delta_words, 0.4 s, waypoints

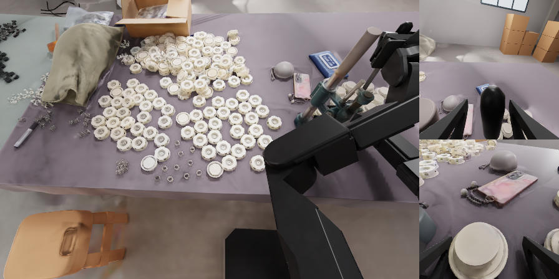R 493 679 466, -55 34 77, 81 0 58, 86. L 456 295 426, 30 12 95, 95 -14 -28, 51. Camera 699, -3 90 44, 100 3 0

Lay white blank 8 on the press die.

R right 1 down 1 cw 1 close 41 L down 1 tipaway 0 open 1
